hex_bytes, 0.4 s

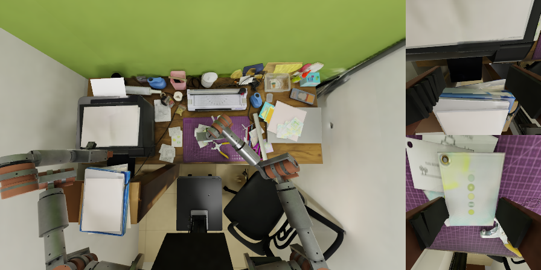R 34 849 64, -4 100 0, 99 4 9, 59. L -467 625 -30, 1 100 0, 100 -1 -3, 72. Camera 897, 0 100 9, 100 0 0

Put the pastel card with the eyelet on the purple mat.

69660F8598228221A83B5800800800800800800000
